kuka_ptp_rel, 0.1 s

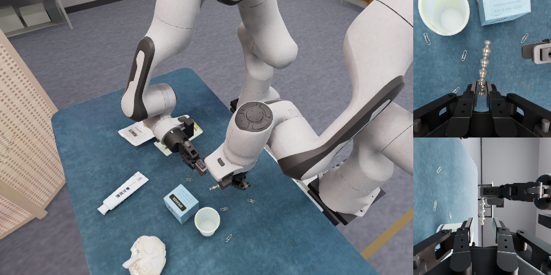R joints -1 26 -2 -135 76 93 65, 399 -29 143, -18 97 -14, 1 14 99, 29. L joints 0 -12 -31 -158 -25 148 -55, 342 51 146, -1 -13 -99, 2 -99 13, 12. Camera 581 306 795, -32 -53 -79, -86 52 0

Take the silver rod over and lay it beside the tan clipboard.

L: PTP_REL {A1 -0.08, A2 0.05, A3 -0.22, A4 0.13, A5 -0.03, A6 0.16, A7 -0.78}
L: GRIP(0.2)
